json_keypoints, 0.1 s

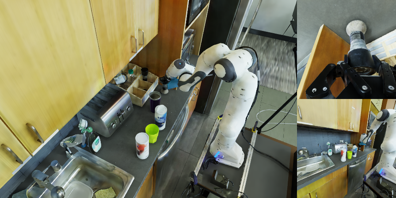R 547 -268 247, 41 -37 -83, 67 75 0, 56. Camera 80 853 1282, 34 -61 -72, -88 -48 0
{"arm": {"points": [497.4, -224.1, 346.8, 521.5, -296.3, 246.6, 572.0, -239.8, 246.7]}}

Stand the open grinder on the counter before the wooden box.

{"arm": {"points": [501.9, -229.9, 344.0, 539.7, -287.9, 244.4, 563.4, -261.9, 244.5]}}
